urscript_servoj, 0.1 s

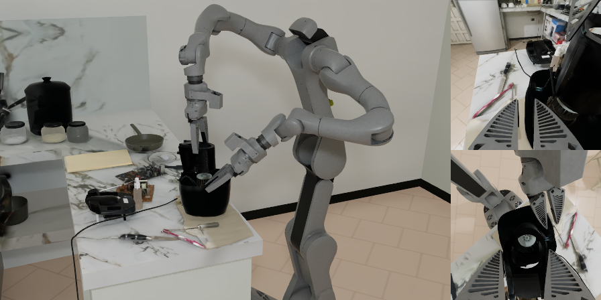R joints 47 -5 -117 -83 39 -14 70, 456 84 269, -5 3 -100, 64 77 -1, 86. L joints 100 66 -4 -145 -80 36 40, 457 189 150, 73 -21 -65, -27 -96 0, 29. Camera 960 1750 887, -32 -88 -34, -94 34 0
servoj([0.8131, -0.0945, -2.0501, -1.4512, 0.6830, -0.2430, 1.2246]) # right
rq_move(73) # right
servoj([1.7452, 1.1451, -0.0757, -2.5345, -1.3943, 0.6314, 0.6909]) # left
rq_move(193) # left

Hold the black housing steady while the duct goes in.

servoj([0.8053, -0.0752, -2.0521, -1.4216, 0.6828, -0.2336, 1.2382]) # right
rq_move(158) # right
servoj([1.7328, 1.1409, -0.0493, -2.5197, -1.3722, 0.6208, 0.6795]) # left
rq_move(190) # left
